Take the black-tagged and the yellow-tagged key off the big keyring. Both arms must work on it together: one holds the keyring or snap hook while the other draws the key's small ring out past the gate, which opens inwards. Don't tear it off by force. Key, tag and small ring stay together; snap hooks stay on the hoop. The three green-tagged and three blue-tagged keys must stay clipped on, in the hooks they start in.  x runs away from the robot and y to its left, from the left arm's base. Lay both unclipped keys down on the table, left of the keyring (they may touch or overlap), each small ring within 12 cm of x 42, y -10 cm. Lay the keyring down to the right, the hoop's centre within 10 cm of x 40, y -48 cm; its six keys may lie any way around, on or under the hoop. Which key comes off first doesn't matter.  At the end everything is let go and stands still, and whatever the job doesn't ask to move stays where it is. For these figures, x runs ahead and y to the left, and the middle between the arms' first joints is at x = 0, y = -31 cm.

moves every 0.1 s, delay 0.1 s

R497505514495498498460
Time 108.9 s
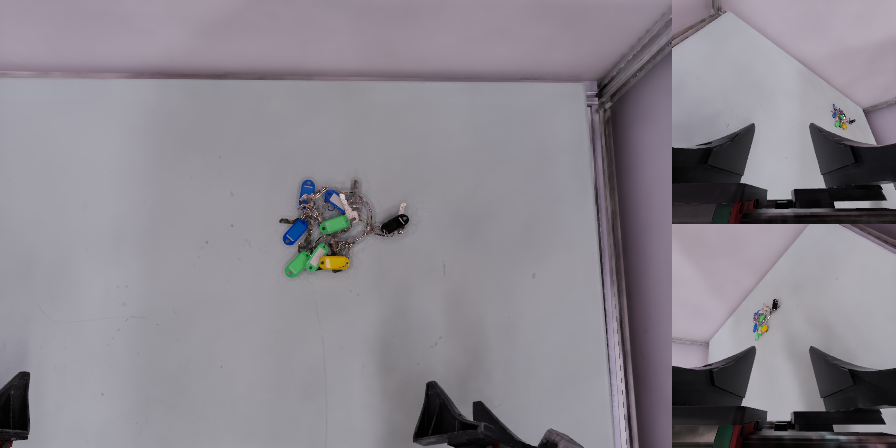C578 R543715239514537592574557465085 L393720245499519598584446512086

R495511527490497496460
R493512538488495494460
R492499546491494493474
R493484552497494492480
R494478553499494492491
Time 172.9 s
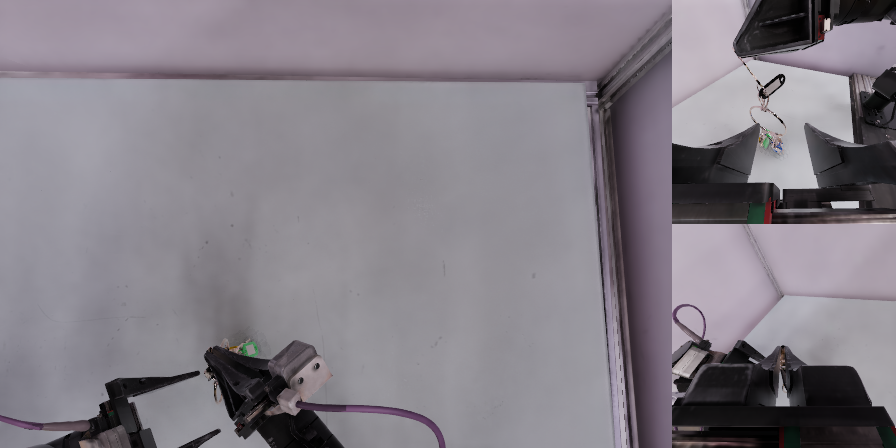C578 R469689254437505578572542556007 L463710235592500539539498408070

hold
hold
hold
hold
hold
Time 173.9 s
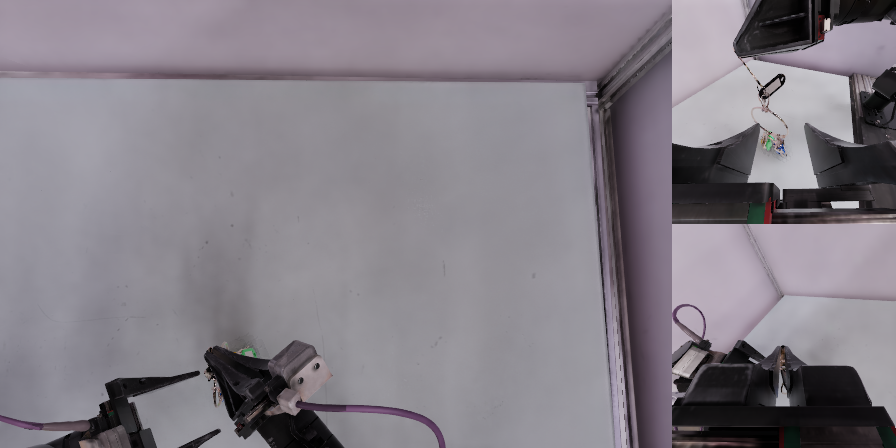C578 R469689254437505578572542556007 L463710235592500539539498408070

hold
hold
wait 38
R499499498504494499494 L497500503500503500500
R498499497509487498494 L495500507500506500500
R496498495513481497494 L494500509500509500500
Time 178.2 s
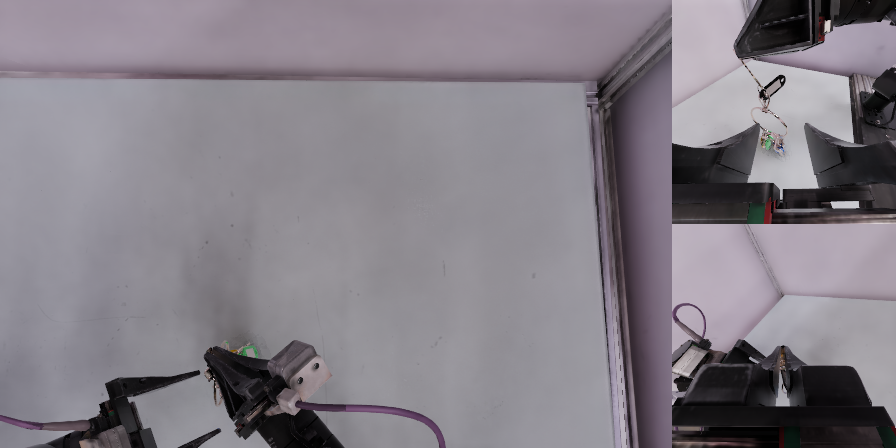C578 R468689253435504576571541557007 L463710236592500539539498408070

R496498494516478496494 L492500509500510500500
R494499490517475495494 L493500505501512500500
R493499487518474495494 L494499503501514500500
R493498486519474495494 L494499503501514500500
R493497486519474496494 L493500504501514500500
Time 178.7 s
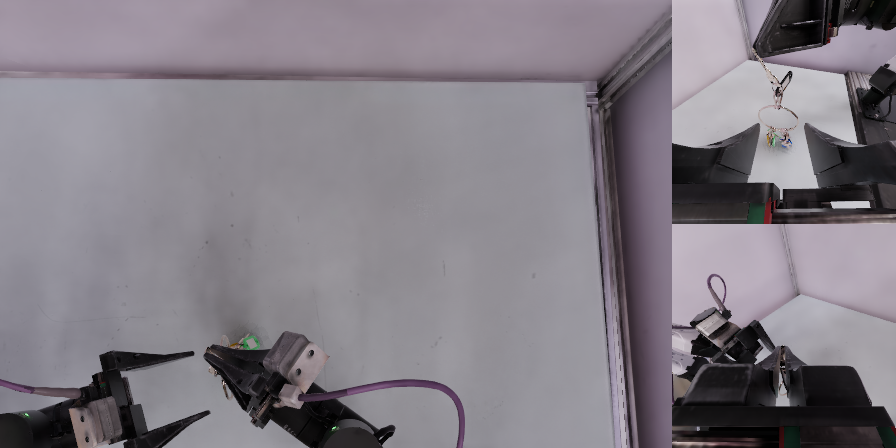C578 R468689254419498559556529578007 L460710241595500531531497405070

R493494486520473496494 L493501502501514500500
R494491487521473496494 L493502502501514500500
R494487488522474497494 L492502502501514500500
R494486489522474497494 L492501503501514500500
R495488489521474497494 L491501503500514500500
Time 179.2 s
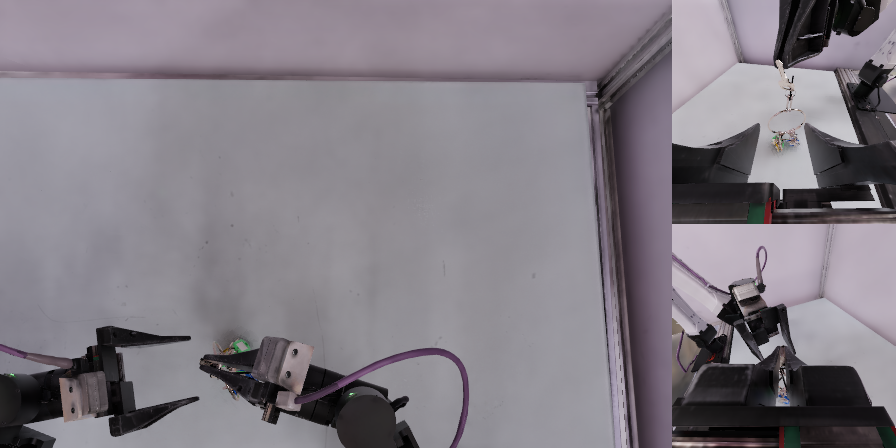C578 R465690251406495534533514593007 L457709245598499520520497402070

R496489490521474496494 L491502503500514500500
R498491490520475496494 L494503501500514501500
R498493490520475496494 L496504500499513501500
R499497490518476496494 L502504498499510501490
R499501491517476495494 L507507496497507501490
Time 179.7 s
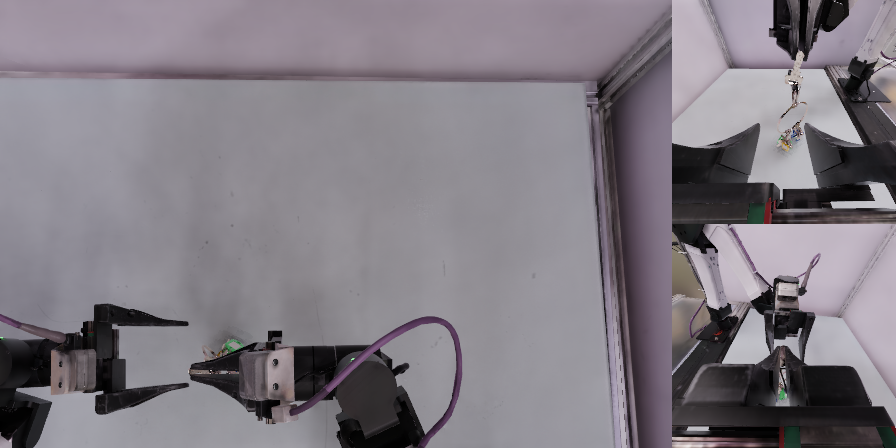C578 R463685248400494499500487599007 L456708250600498505505501400068

R501503493510483495494 L510509493496504502481
R502505496505489496494 L513508491496503502487
R504507497500495497494 L511507492497502501491
R503507499498498498494 L509506493497501501489
R503505502497499498494 L505506494497500501490
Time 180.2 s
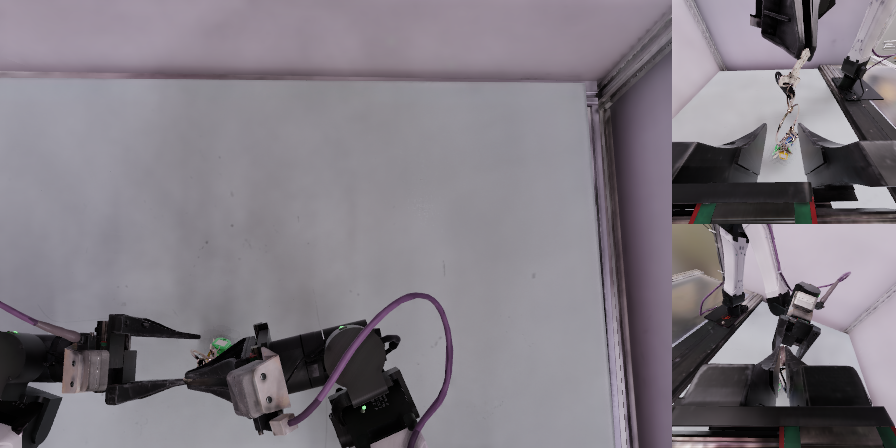C578 R462685245402498481482474595007 L459708248600498500500500400047

R503504503497500498494 L504506494497499501485
R502504503497500498494 L502506492497499501491
R501502502 L501507491497499501488
L499507490497499501493
L498507489497499501490
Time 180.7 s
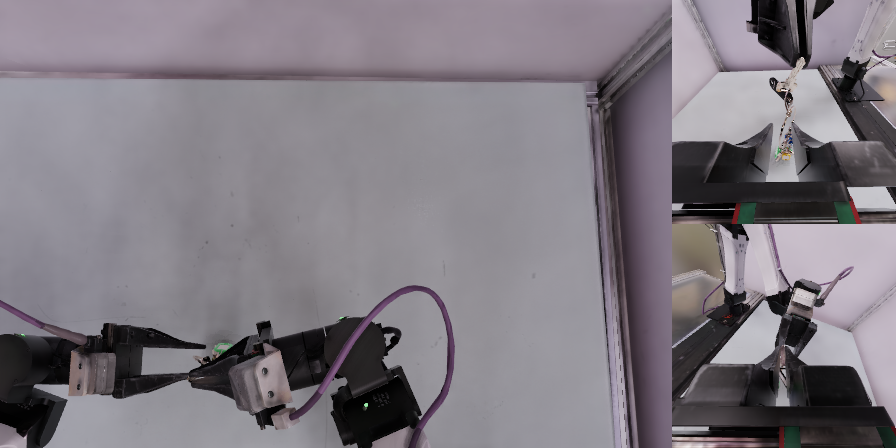C578 R462686246402500481481476595007 L461708248600498500500501400026

L498507487497500501493
L498505487497500501489
L498504486497500501493
L498503487
L497503489
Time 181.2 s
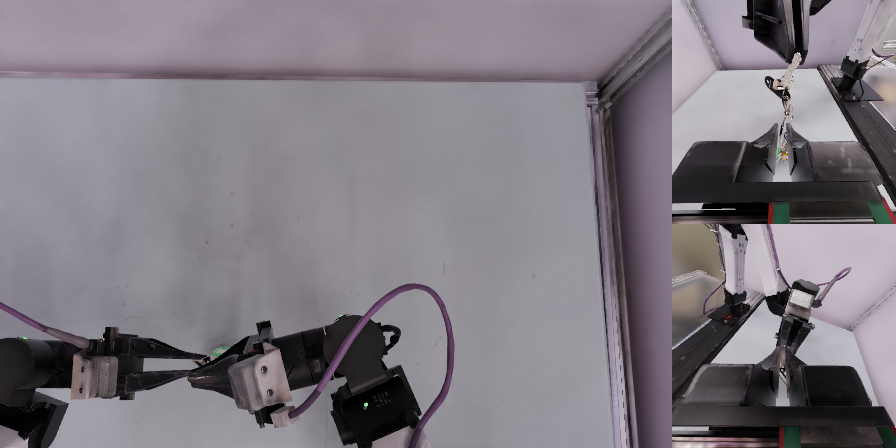C578 R462686246402500481481477595007 L461709246600498500500500400012

L498503490
L497504491
L497504491
L497504491
L498503492
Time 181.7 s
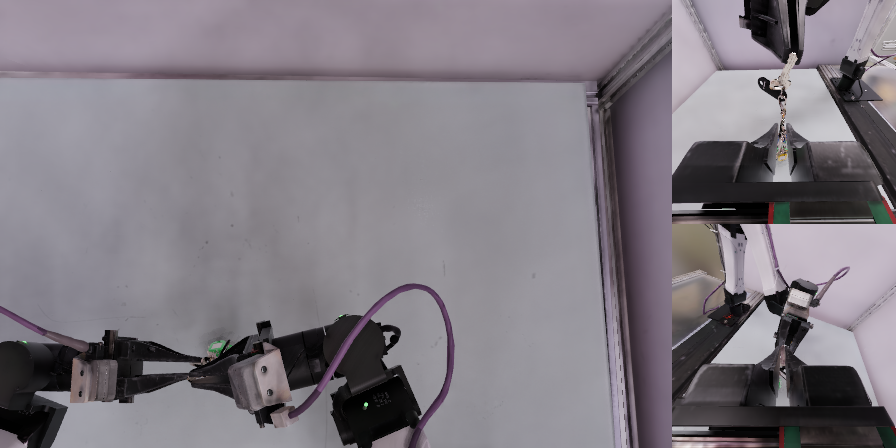C578 R462686246402500481481477595007 L461709246600498500500500400012

L499501496
L500502498
L500503499
L500504499
L500503499
